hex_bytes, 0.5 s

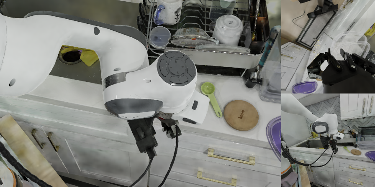R 60 769 404, -1 98 21, -39 -20 90, 46. Camera 820, 0 84 54, 100 0 0

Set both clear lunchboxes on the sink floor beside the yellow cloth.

8057FA8177FE83980E7BE
